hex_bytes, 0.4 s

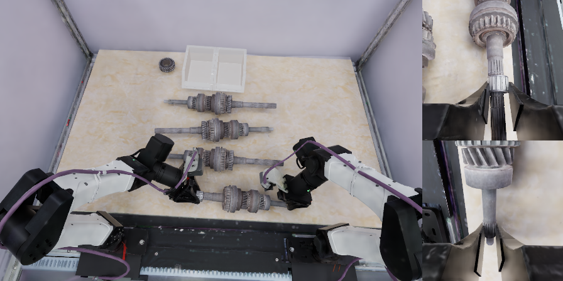R 245 814 198, -41 89 -22, 5 26 97, 17. L -39 781 219, 85 48 -21, -6 -31 -95, 31. Camera 840, 0 89 46, 100 0 0

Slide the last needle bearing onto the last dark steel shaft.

8018047FE7FE7F380EFFF87E8088DF7F782B82EC7F
